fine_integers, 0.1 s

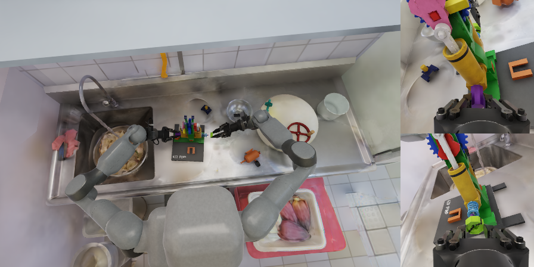R 486 -144 90, -9 88 -47, 92 -11 -38, 34. L 513 67 86, 17 -73 -66, -91 13 -38, 22. Camera 75 -44 1285, 34 -2 -94, -10 -100 -2
48575,-14357,8985,-17323,-12197,-6315,3382,51290,6655,8605,15429,-20947,10849,2187

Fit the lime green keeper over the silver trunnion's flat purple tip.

48620,-13748,9087,-17285,-12158,-6331,0,51271,6666,8605,15429,-20931,10858,0
